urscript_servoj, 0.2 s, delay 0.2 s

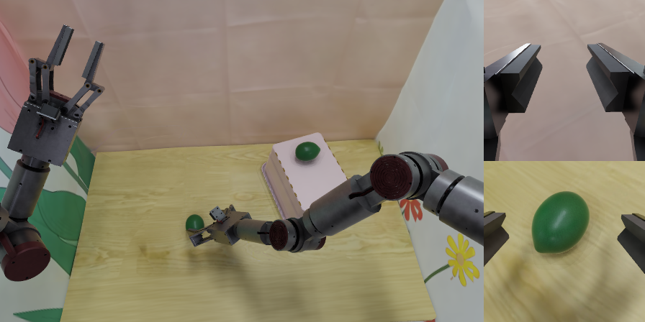R joints -18 105 122 58 9 -27 -35, 422 112 73, 45 51 -73, 60 -78 -17, 80. L joints 159 -83 76 115 36 -127 54, 491 238 647, 59 -51 63, -21 -84 -49, 36. Camera 13 43 993, 55 -6 -83, -11 -99 0
servoj([-0.3145, 1.8263, 2.1222, 1.0045, 0.1535, -0.4708, -0.6088]) # right
rq_move(7) # right
servoj([2.7801, -1.4484, 1.3283, 2.0071, 0.6280, -2.2152, 0.9465]) # left
rq_move(144) # left

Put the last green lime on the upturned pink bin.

servoj([-0.5059, 1.9323, 2.0743, 0.6241, 0.2650, -0.3063, -0.7237]) # right
rq_move(2) # right
rq_move(141) # left
